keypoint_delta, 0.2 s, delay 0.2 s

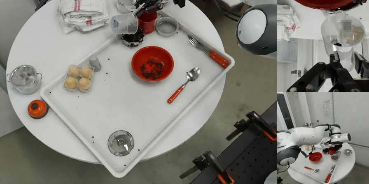R -11 665 684, -77 47 -42, 46 -3 -89, 25. Camera 828, 0 89 46, 100 0 0

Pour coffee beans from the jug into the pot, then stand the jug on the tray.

R499501500512498479488500524
